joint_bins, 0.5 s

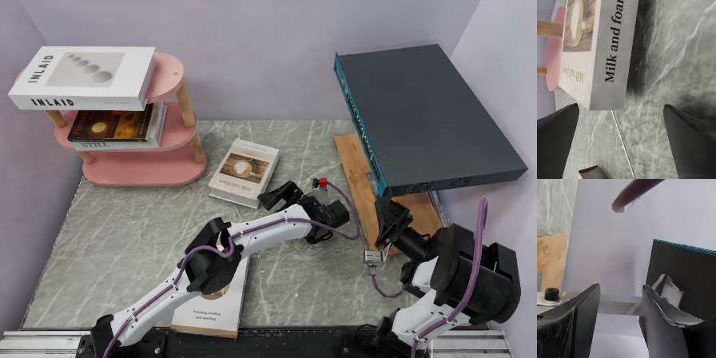R joints -32 97 12 77 -75 -111, 321 -321 139, 73 69 -3, -14 19 97, 39. L joints -61 155 136 -69 -66 -22, 367 -47 56, 81 42 -40, -13 -54 -83, 81. Camera -89 -44 844, 57 1 -82, 0 -100 -1

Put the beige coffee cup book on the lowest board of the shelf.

128 128 128 128 128 128 116 129 146 148 115 115 146 234
